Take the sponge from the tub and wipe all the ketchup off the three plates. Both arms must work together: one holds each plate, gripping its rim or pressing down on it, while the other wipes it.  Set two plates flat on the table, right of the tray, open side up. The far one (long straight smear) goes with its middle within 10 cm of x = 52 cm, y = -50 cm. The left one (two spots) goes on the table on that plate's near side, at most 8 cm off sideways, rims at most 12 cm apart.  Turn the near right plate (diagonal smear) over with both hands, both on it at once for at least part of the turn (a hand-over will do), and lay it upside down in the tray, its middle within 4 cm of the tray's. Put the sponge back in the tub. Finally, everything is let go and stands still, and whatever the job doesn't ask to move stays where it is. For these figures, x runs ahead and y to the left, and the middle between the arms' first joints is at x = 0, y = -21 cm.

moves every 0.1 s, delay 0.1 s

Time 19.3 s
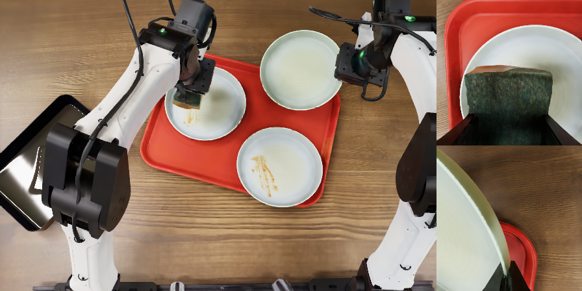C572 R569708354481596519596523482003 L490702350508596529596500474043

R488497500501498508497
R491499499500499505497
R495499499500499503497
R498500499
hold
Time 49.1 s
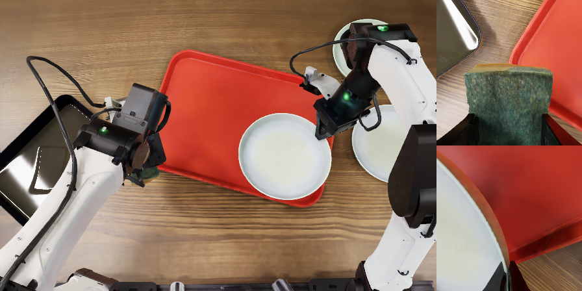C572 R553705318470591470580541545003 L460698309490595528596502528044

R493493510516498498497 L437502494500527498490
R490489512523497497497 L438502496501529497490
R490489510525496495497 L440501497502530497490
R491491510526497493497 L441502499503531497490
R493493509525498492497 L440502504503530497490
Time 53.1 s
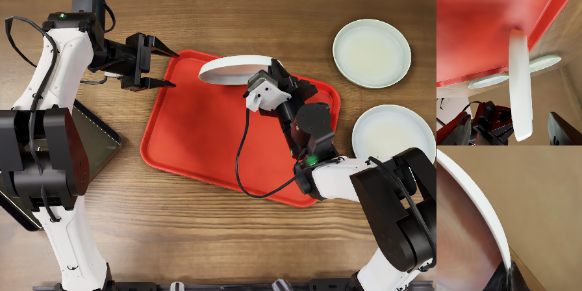C572 R529687353474507596561424522003 L482693351582556508509474596056

L510487506493495495500
L507489504496498497500
L505490504
L505491504
L505492503
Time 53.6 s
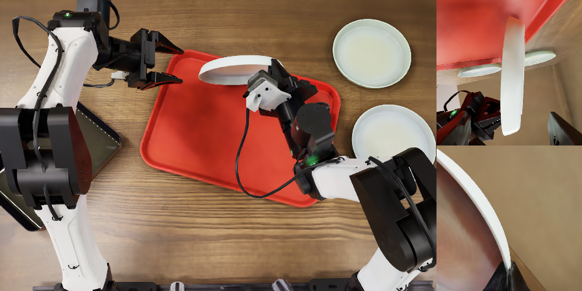C572 R529687353474507596561424522003 L485691352585552508503481598056

L504494502
L503496500
L501498500
hold
hold
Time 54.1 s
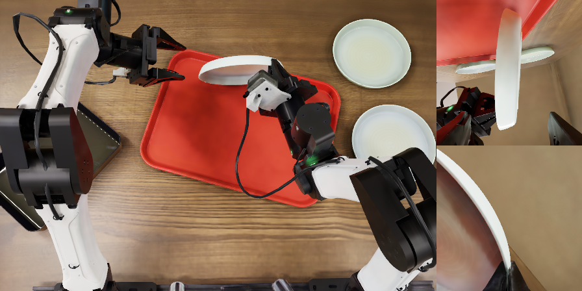C572 R529687353474507596561424522003 L486689353585552508502481598056

hold
L512504500502500495500
L523507499503500490500
L532513494500500489500
L534510489497500490500
L526502491496500494500
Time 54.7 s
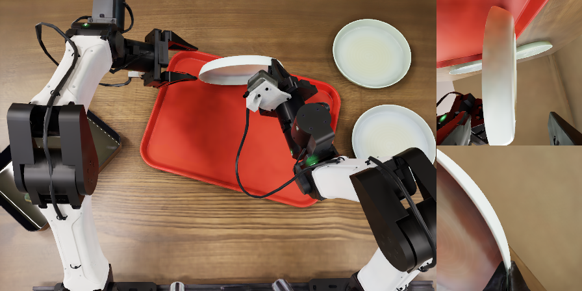C572 R529687353474507596561424522003 L493694355589544510502475597056

L517497492495499496500
L508494495498498498492
L502495495499498499492
L500495494499499500480
L499492496501500500483
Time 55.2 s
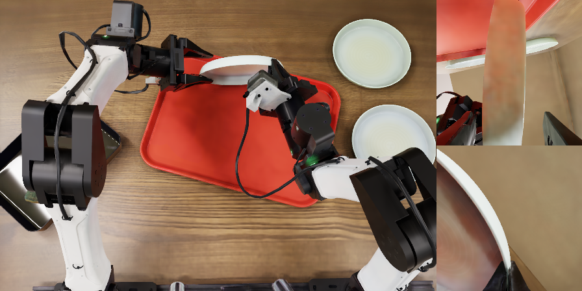C572 R529687353474507596561424522003 L500697354591541508500479598049

L499492496502500500492
L499492496
L499492497
L499492496
L500492498502500500485
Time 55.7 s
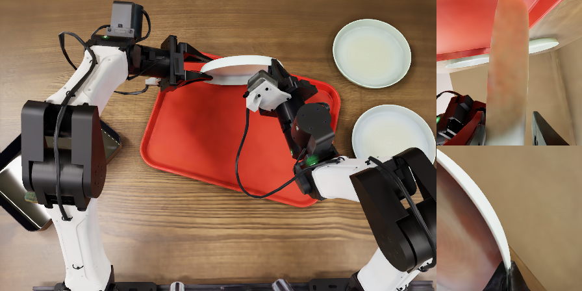C572 R529687353474507596561424522003 L500696353591541508500480598033

L500495499502500500485
L500498500501500500493
L500500499500500500495
L500500499500500500495
L500500499500500500495
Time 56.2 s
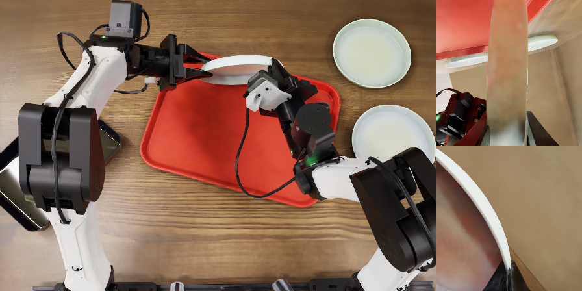C572 R529687353474507596561424522003 L500695353591541509500478598024

L500500499500500500505
hold
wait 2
R500500500500500500523 L500500500500500500508
R500500500500500500523
R500500500500500500515
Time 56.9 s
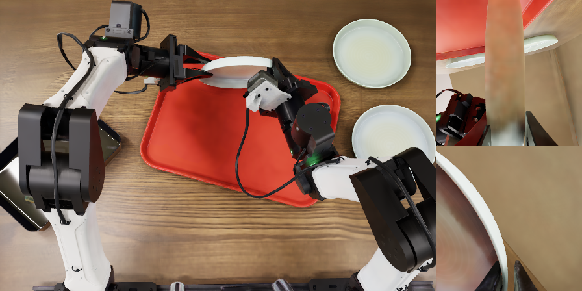C572 R529687353474507596561424522017 L499695353591541509500478598023

hold
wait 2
R504499486
R508498472
R524492465501500500507 L503499496506503503500
R537480466504500501507 L506498492511507507500
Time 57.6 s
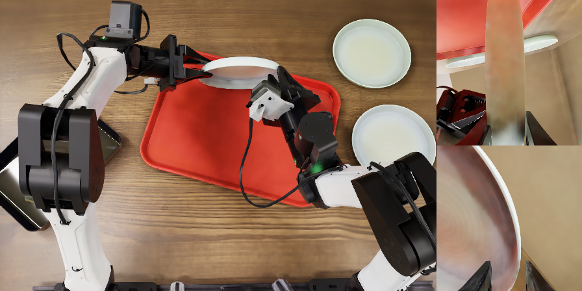C572 R532690348474511596560424525027 L500695353591541509500478598022

R543478475504500502509 L510499484521511513500
R544482484503499501506 L511501482529514517500
R530487489502497501505 L509505480534516520500
R518491491502495500500 L506510481537516521500
R505493494501495500500 L503515482538515521500
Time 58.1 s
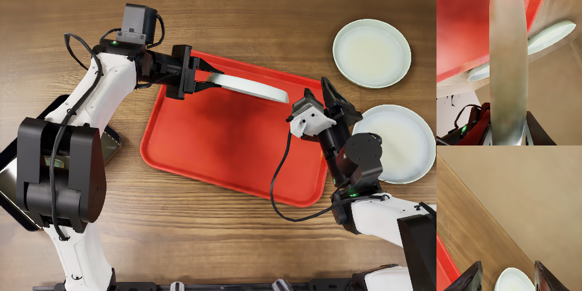C572 R550685340478507597562424520038 L505692344586550507519454587022

R499495496501495500500 L501517483539515521500
R497495497501496500500 L498520483539514520500
R499495497 L495522483540513518500
R500495498 L490526484538510512500
R500495498 L486529485535508507500
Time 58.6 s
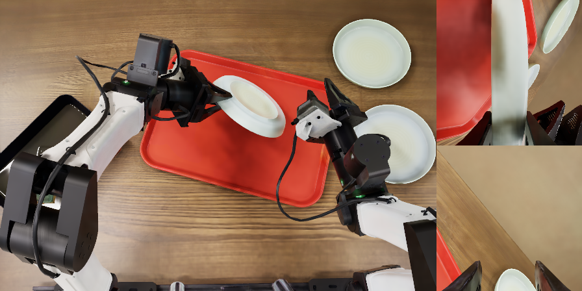C572 R550685339475508596562425522039 L507695335580557521543423547022

R500496498 L483534487526505500500
R500498499 L481537489518503495500
L483537492509502496514
L486542492
L490543493497501501507
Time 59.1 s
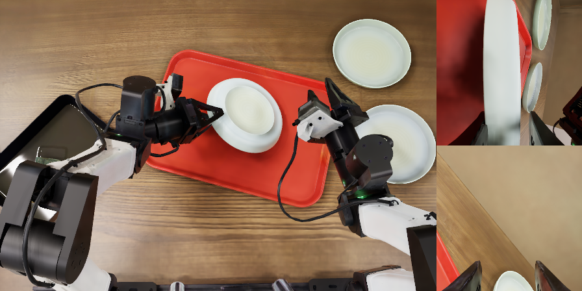C572 R550683338474507596561424522039 L503705330584543534540410515032

L491540496
L492534498
L493529499
L488521498
L483516496
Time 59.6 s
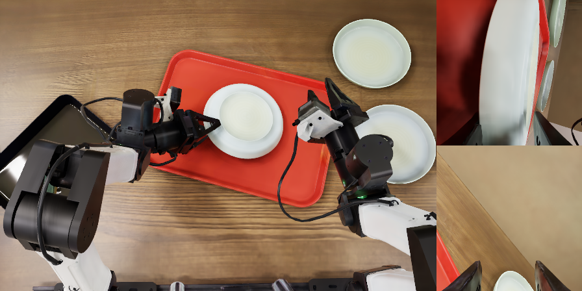C572 R550683338474507596561424522039 L501714329584543532540410516035

L476513493
L474511490
L476494490
L479477493503501501500
L482461497506502501506
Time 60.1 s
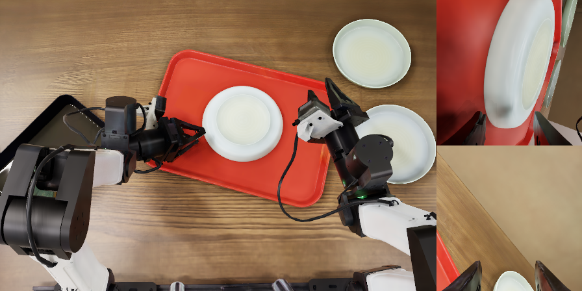C572 R550683338474507596561424522039 L493716325583546531540411522035

L483457499506501501506
L487462503507501501500
L490467509508501501500
L493482510506501501500
L495491510505501501500
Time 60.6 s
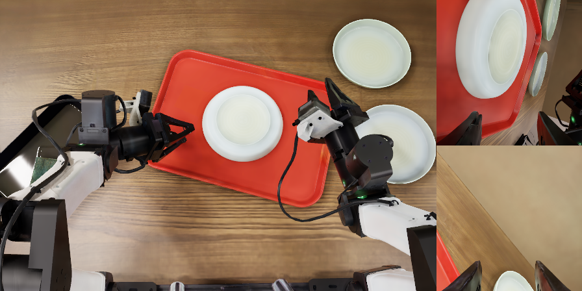C572 R550683338474507596561424522039 L488702321584545531540411521040

L495496509504500501500
L496497509504500501500
L496497509503499501500
L496497509503499501500
L496498508
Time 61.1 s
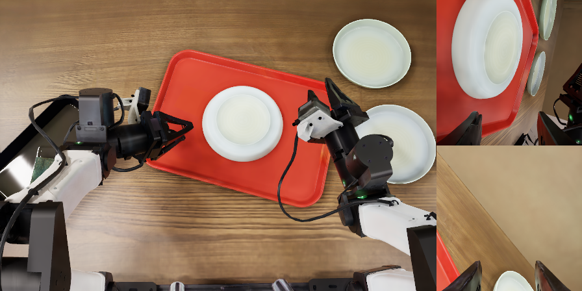C572 R550683338474507596561424522039 L487701322584544531540410518040

L497500505
L499502503
L500503501
L500503501
L500503501
L500502501
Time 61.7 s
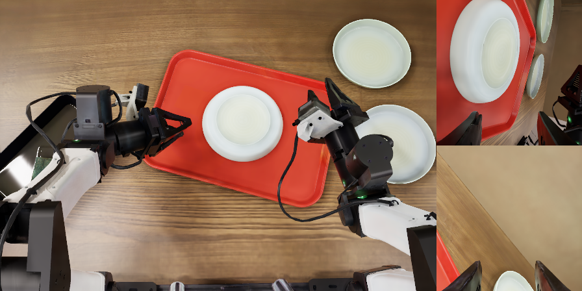C572 R550683338474507596561424522039 L487700323584544532541410517040

hold
hold
hold
hold
hold
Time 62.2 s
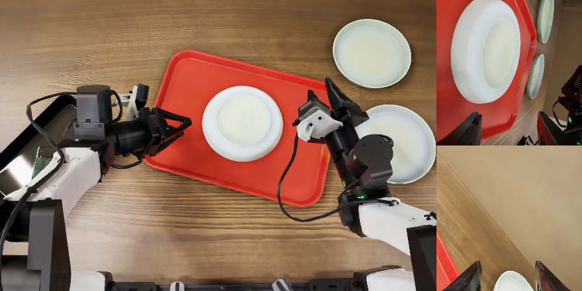C572 R550683338474507596561424522039 L487700324584544532541410517040

hold
hold
hold
hold
hold
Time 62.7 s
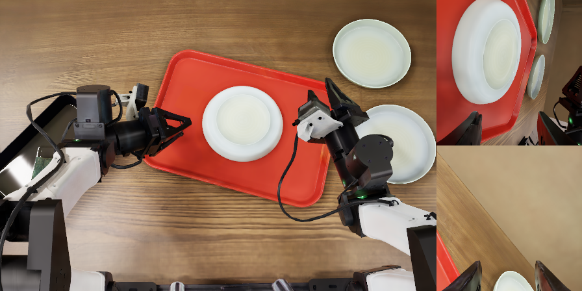C572 R550683338474507596561424522039 L487700324583544533541410517040

hold
hold
hold
hold
hold
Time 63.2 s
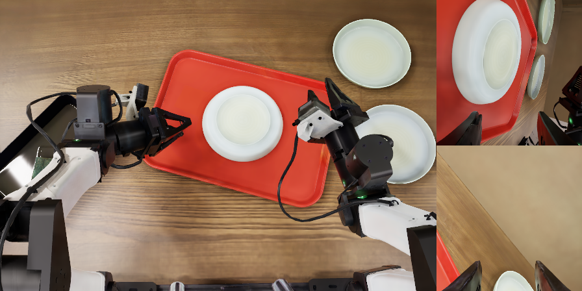C572 R550683338474507596561424522039 L487700324583544533541410517040

done
